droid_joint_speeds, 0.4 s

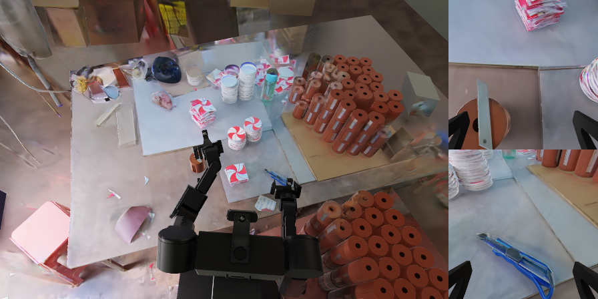R joints 5 6 -1 -106 -6 -1 33, 438 -241 101, 93 -2 -37, -2 -100 0, 99. L joints 35 -5 -27 83 0 45 -75, 578 169 170, 66 22 -72, 34 -94 3, 99. Camera -179 50 1384, 53 2 -85, 6 -100 2

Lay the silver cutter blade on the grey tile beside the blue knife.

[0.00, 0.00, 0.00, 0.00, 0.00, 0.00, 0.00, 0.01, -0.04, -0.03, 0.03, 0.00, -0.11, 0.12, -0.12, 0.00]
